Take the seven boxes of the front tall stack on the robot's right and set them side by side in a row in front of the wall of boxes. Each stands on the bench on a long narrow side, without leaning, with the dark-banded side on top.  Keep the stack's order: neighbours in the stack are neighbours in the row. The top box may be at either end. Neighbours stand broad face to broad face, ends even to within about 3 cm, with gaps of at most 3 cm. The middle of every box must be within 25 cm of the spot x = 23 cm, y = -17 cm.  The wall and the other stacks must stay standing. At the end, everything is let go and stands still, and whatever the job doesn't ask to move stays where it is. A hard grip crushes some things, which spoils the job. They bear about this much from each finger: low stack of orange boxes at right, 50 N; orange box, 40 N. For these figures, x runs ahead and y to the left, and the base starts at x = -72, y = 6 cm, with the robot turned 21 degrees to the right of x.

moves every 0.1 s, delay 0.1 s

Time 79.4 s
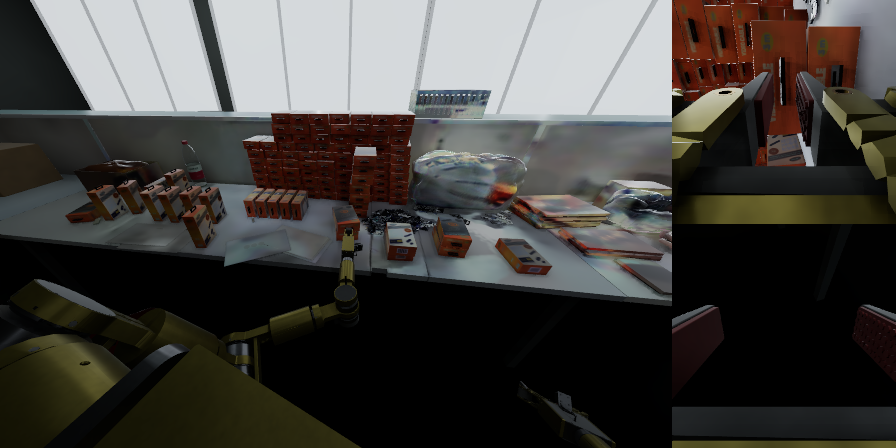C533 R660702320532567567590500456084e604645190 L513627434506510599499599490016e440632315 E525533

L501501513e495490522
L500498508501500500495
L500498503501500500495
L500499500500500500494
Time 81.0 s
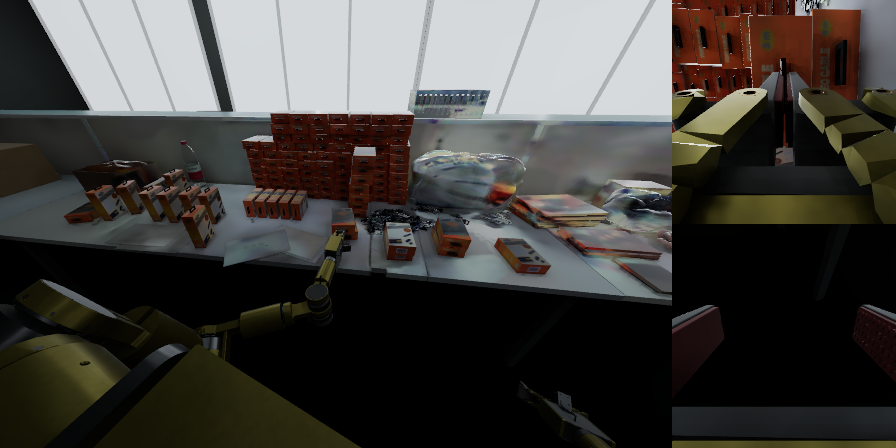C533 R660702320532567567590500456084e604645190 L507626431522509597499600491001e417634321 E525533

L491505488499507501500
L491505488499507501500
L494505491499505500500
L498506495499502500540
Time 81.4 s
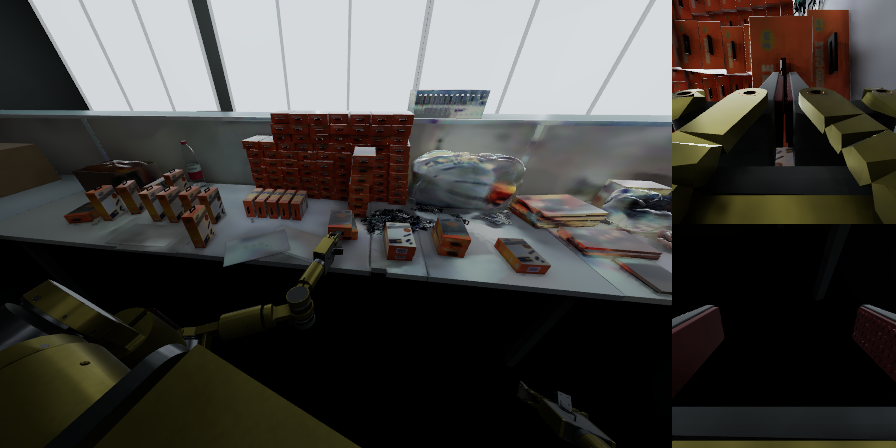C533 R660702320532567567590500456084e604645190 L503626427531509595497600491001e406635320 E525533

L500506498499501501540
L501506498498501501540
L501505498498500500533
L502505500499496500520
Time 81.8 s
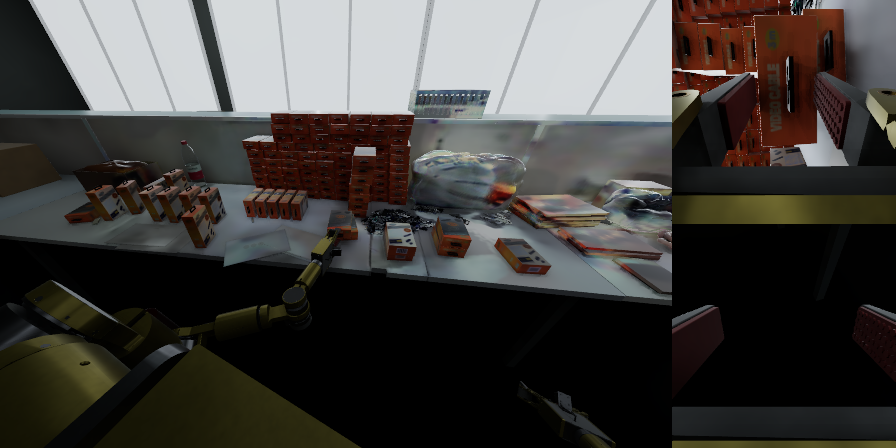C533 R660702320532567567590500456084e604645190 L502626427533509594497600491047e404635320 E525533

L502505502499491500511
L506502506499489500500
L510502509499489500500
L508501506499493499500
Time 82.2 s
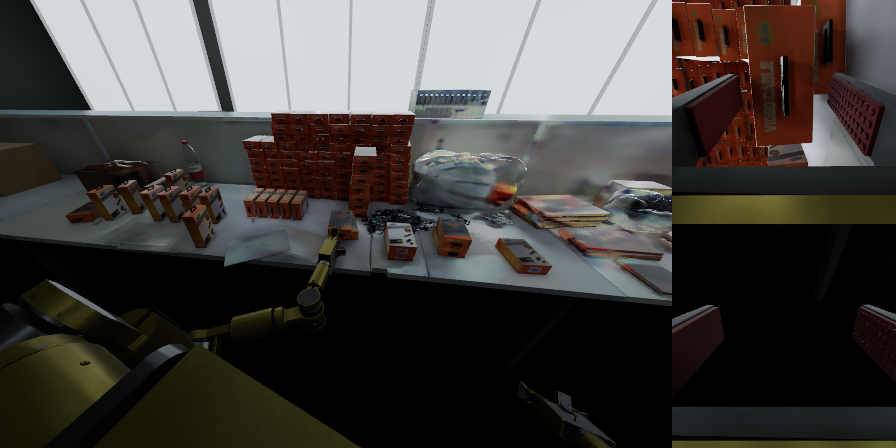C533 R660702320532567567590500456084e604645190 L503627429520510597497599490061e415635319 E525533

L507501506500493499500
L507501510500490500500
L508500507499493500500
L508500507
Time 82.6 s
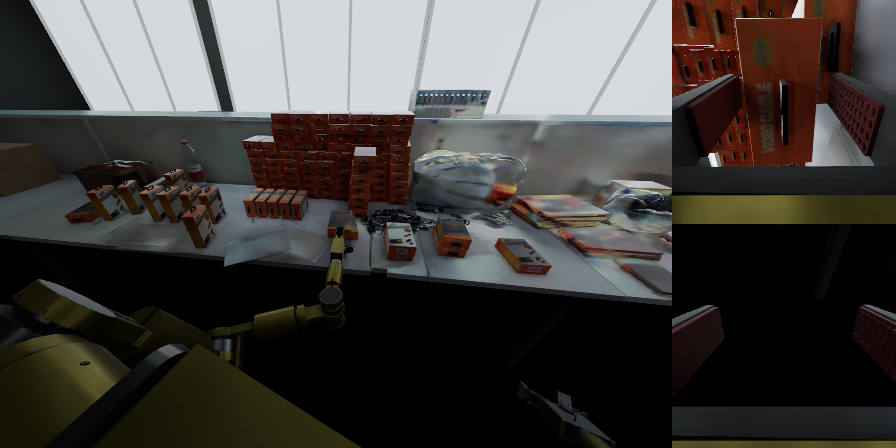C533 R660702320532567567590500456084e604645190 L506628432508510599499600490061e429633320 E525533

L507501510
L504493506500499500495
L501485501500500500495
L501490500500500500495
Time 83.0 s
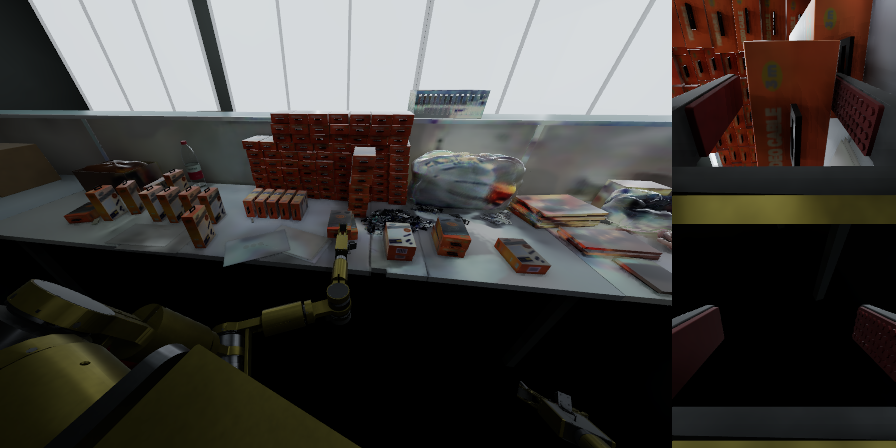C533 R660702320532567567590500456084e604645190 L508626435506510599500600490058e433631321 E525533

L501498500500500500492
L500500500499500500492e496496508
L500500499499500500492e496496509
L500500499500500500492
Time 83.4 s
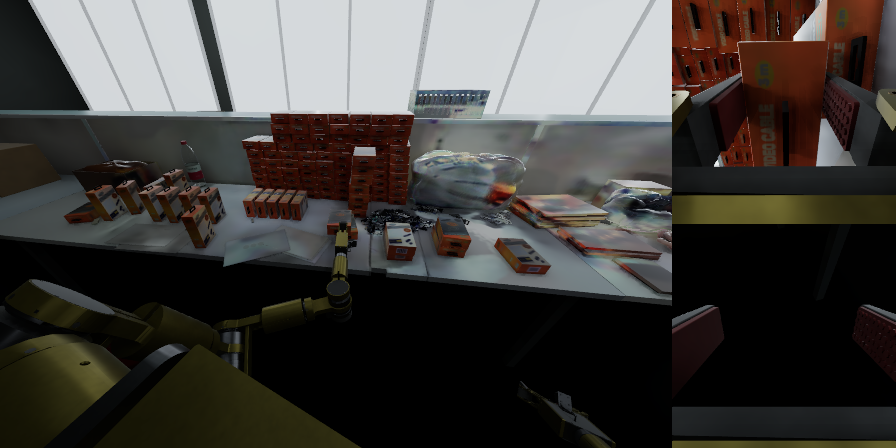C533 R660702320532567567590500456084e604645190 L508624435506510599499599490047e433631323 E525533

L500501500500500500495
L500494500500500500492
L500489499500500500495
L500480500503500499495
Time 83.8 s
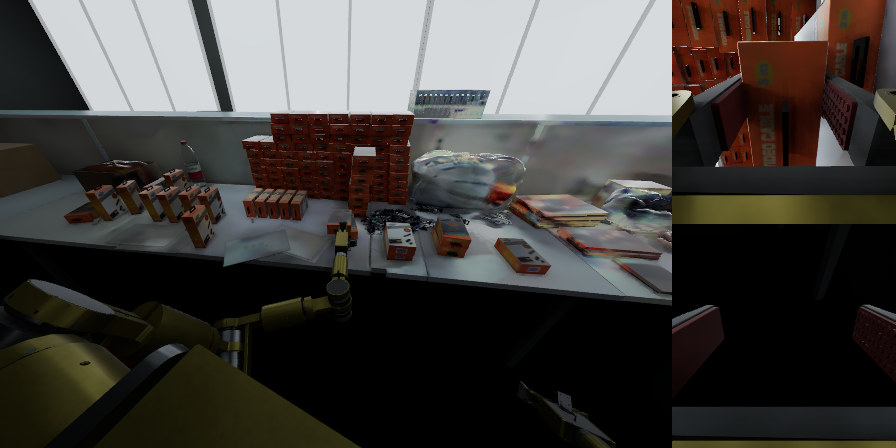C533 R660702320532567567590500456084e604645190 L508623435506511599500599489046e432630324 E525533

L500474500506500499506
L490477501507500499500
L481482503507500499500
L487491502504500499500
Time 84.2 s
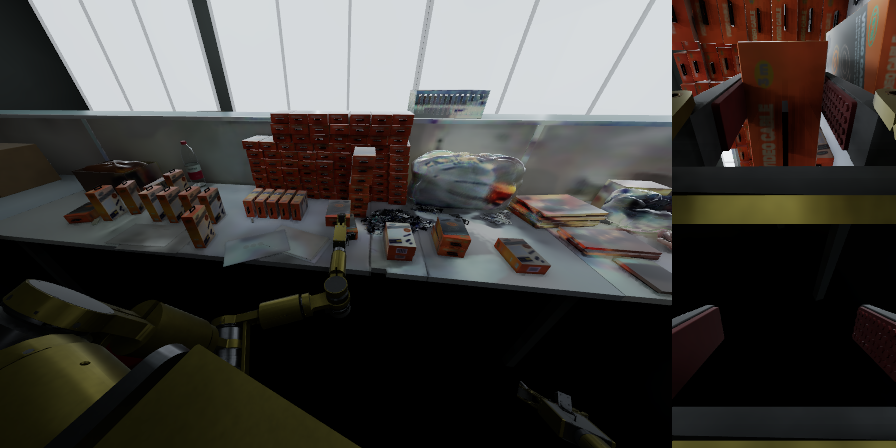C533 R660702320532567567590500456084e604645190 L505613436506502600501600498046e431629325 E525533

L496498500
hold
hold
hold
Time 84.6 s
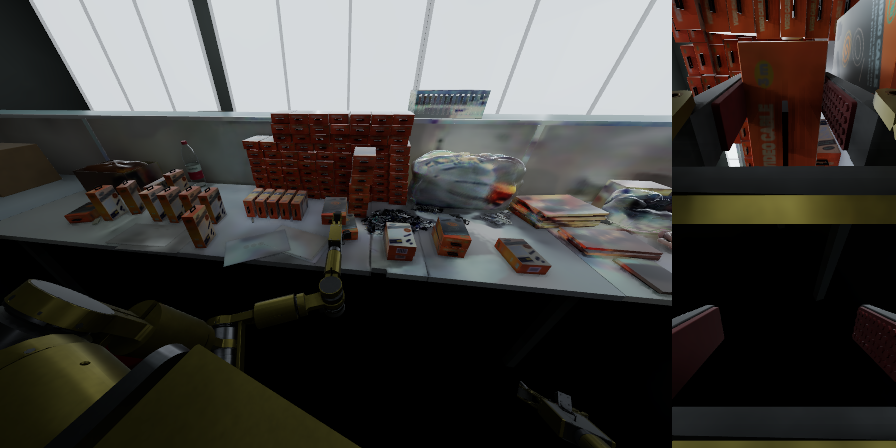C533 R660702320532567567590500456084e604645190 L503612436506500600501600500046e428630326 E525533

L500500502e500499502
L498499509498500498500e502498502
L496497518497500496500e504497502
L493496526497499493500e507496502
L490495532496499490500e509495503
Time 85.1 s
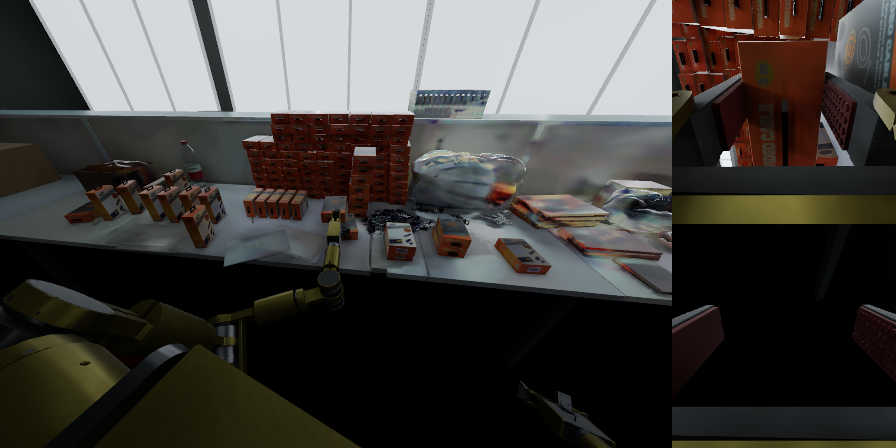C533 R660702320532567567590500456084e604645190 L502611441506502600506600498046e428629326 E525533

L487495537495499488500e510494503
L484495540494499486500e512493503
L482495542494499483500e513493502
L480497542494499481500e514492502
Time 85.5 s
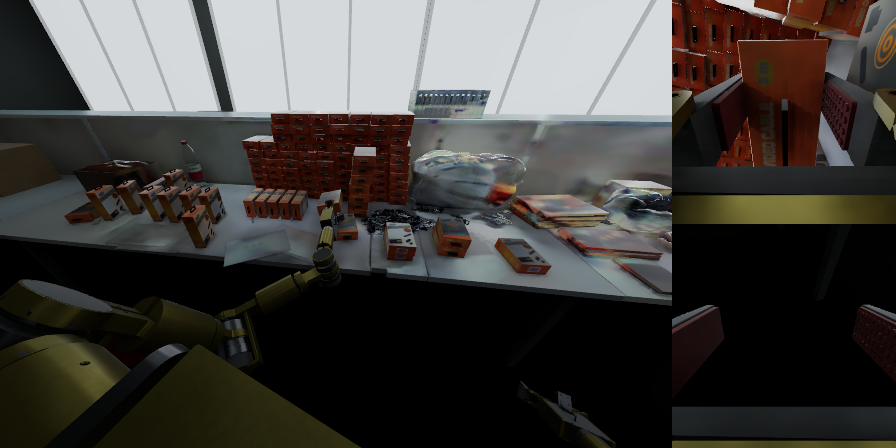C533 R660702320532567567590500456084e604645190 L496609457506509599525596490046e433627327 E525533

L479498540494500479500e515492501
L478498537494500476500e516492500
L477500534495500474500e517491500
L478500530496500473500e518490499
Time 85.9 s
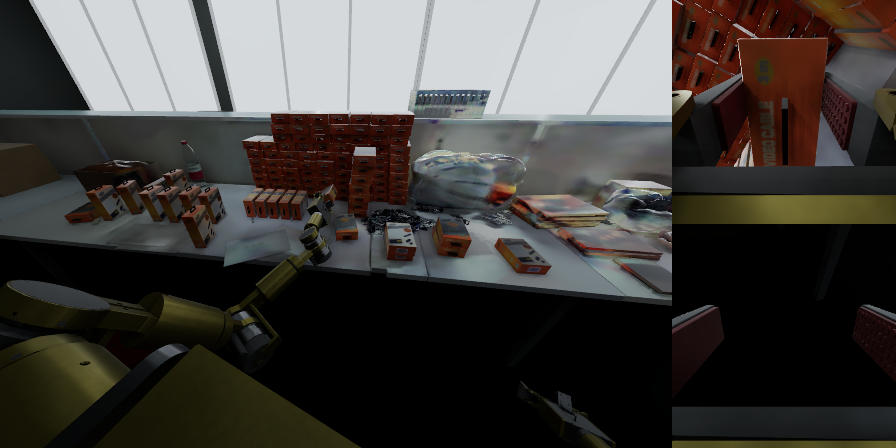C533 R660702320532567567590500456084e604645190 L487609474511514598555582482046e439624327 E525533

L479502525497499473500e519490498
L480501520498499473500e519490497
L480503516498499473500e518490497
L481503512499498473500e518489497
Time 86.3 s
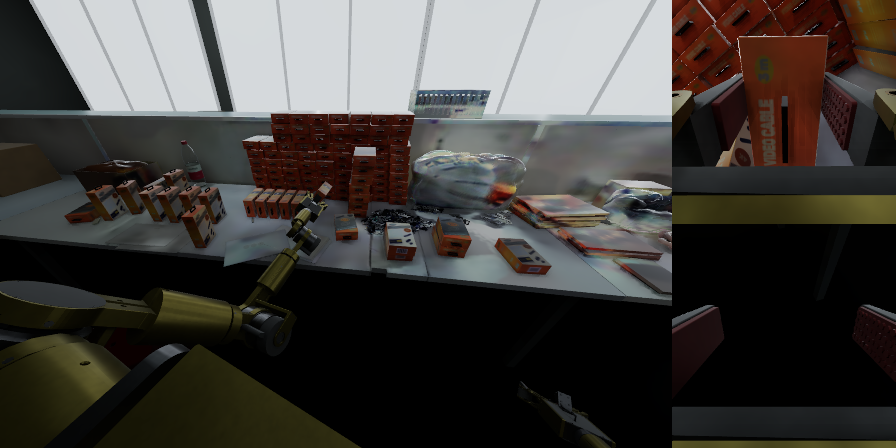C533 R660702320532567567590500456084e604645190 L478611484516513598583552480046e447620326 E525533

L482503508500497474500e517490496
L483504505501497477500e516490496
L485504503501497480500e514491496
L487504501500497482500e512492497
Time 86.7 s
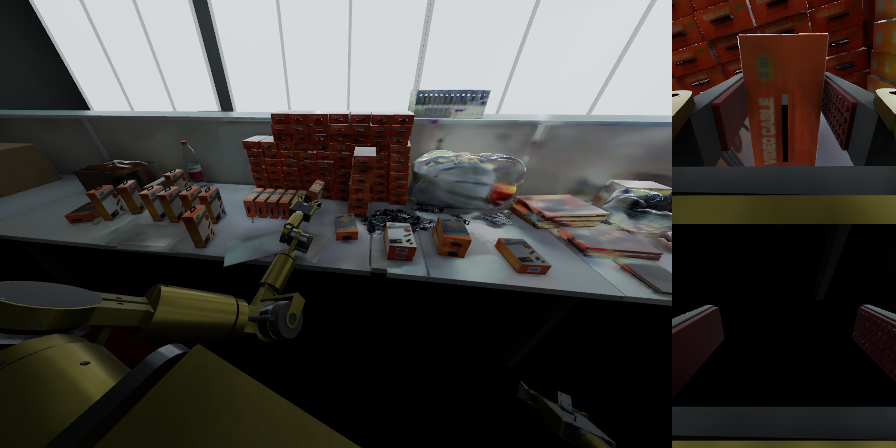C533 R660702320532567567590500456084e604645190 L471612487516506599597520484046e454616324 E525533

L490503500501498486500e509493497
L493502499501498490500e507495498
L496501500500499494500e504497499
Le501499500
